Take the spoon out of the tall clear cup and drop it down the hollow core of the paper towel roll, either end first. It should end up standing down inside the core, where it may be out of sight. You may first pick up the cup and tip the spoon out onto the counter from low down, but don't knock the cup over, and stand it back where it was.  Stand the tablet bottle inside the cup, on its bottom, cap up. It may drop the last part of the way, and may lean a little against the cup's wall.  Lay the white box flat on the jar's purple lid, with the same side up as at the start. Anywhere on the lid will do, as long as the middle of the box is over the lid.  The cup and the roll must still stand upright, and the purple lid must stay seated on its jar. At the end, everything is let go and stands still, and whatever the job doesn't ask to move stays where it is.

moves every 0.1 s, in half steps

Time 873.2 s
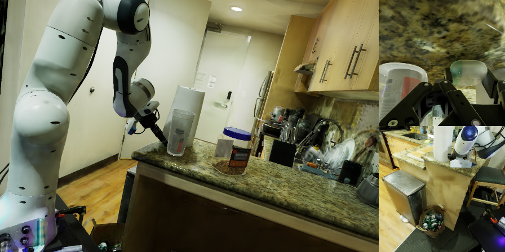C510 R493581541570568521471500596044e439466434

R476440482
R477420474
R486414472503500490490
R495414475504500487490
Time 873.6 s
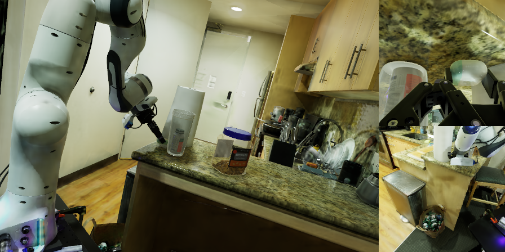C510 R488577540567571521470499596044e434464431

R503430478504500487490
R508446482502500488490
R511456485501500490490
R512462489501500490490
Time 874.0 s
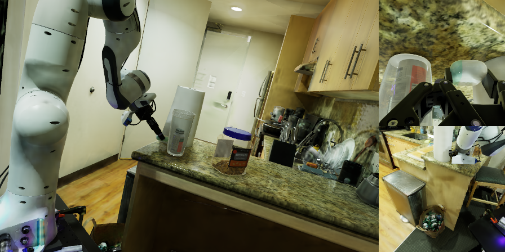C510 R487574538568570521470500595044e430462428

R513462492503500490490
R513462493503500490490
R511464493503500490490
R506474494502500492490
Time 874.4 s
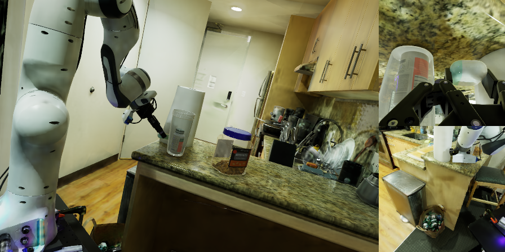C510 R488571538570568522470500596044e428461427

R504486495
R501496498
hold
R501504504
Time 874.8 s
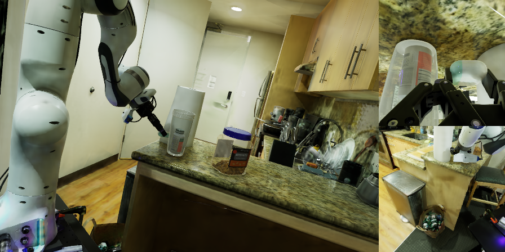C510 R488569537571567522470500595044e426461426

R501504504
R500504506
R501504504
R501504504
R501504504
R503504505
R503504505
R503502505
R503500505
R503498505
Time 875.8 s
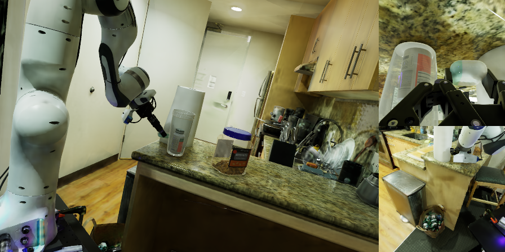C510 R488570537571567522470500595044e426461426

R503498505
hold
hold
hold
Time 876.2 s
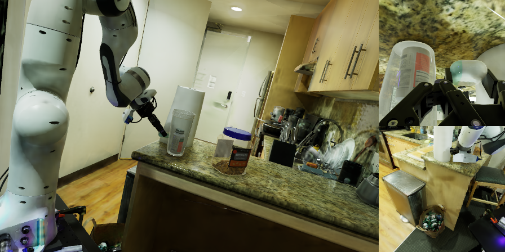C510 R488570538571567522470499595044e426461426

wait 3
R496486499
R494472498
R486438498
R476408495
R470378495496498499490
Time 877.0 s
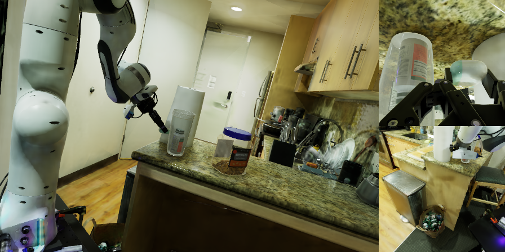C510 R488563539570568522471498596044e423460424

R465362491497496497490
R470356489497494497490
R478358485497494497490
R501368477497496497490
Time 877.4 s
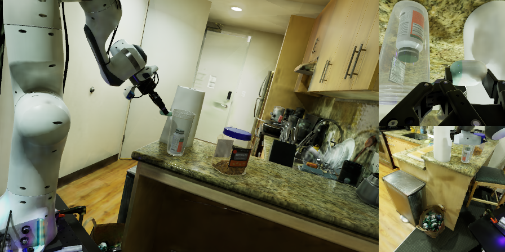C510 R485542540570567525468498595044e412459417

R521378473496496499490
R544406466496496501490
R558430462493496502490
R555456465495496503490
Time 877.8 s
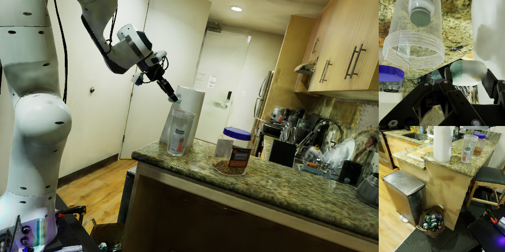C510 R493527536571566525468499595044e407459412

R556472467497496503490
R560480468497494503490
R558484470497494503490
R565488466497494503490
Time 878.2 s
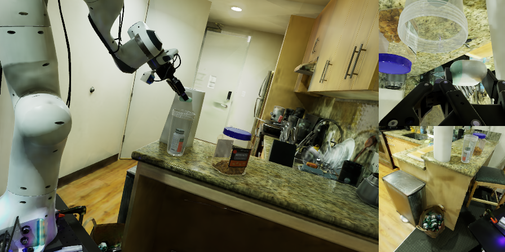C510 R504524532571566525467500594044e409459411

R570492465499496504490
R566496468499496504490
R569500467499494504490
R571504466499494504490
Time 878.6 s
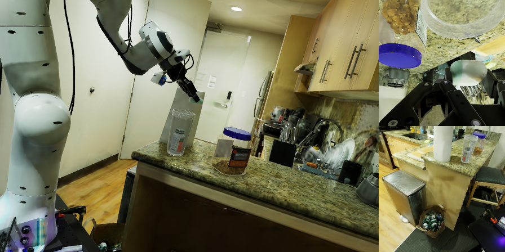C510 R515522526571566526466500594044e411458411

R566504468499494504490
R571504468499496504490
R573504468501494504490
R567502473501494504490
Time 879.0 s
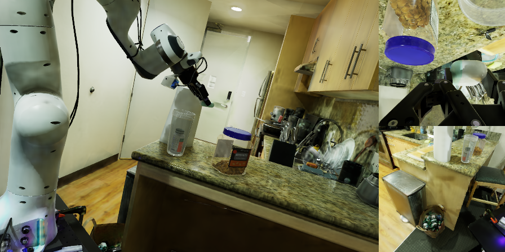C510 R526523521571566526465501594044e414458411

R572502472501494504490
R575502473
R572502476
R577504476
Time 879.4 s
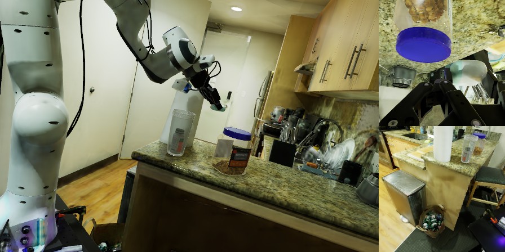C510 R539524515570567526464500593044e420458412

R579506474
R574506479
R576512478502494501490
R578516478502492501490
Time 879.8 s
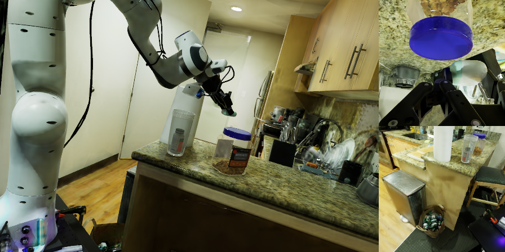C510 R550526509570567527464500593044e426459414

R571518480502494501490
R564522484
R552524489501494503490
R542522494
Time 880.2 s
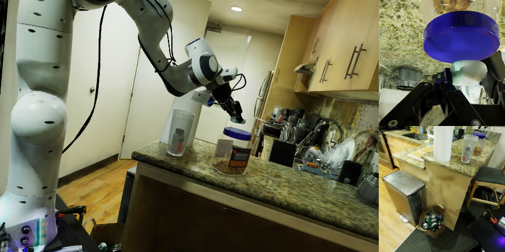C510 R559531505569567528463500593044e432460416

R530514499
R520512502
R513512506
R509510505
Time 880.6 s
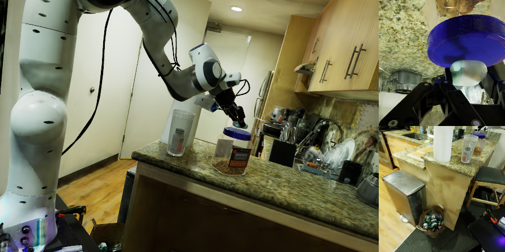C510 R562535505568568528462500592044e435460417

R507504504
R508504502
R506504502
R506506502
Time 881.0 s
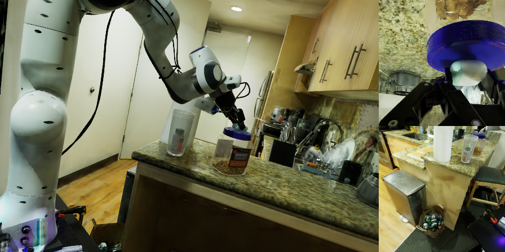C510 R562537505567568528461500592044e436461417

R503506503
R503506503
hold
hold
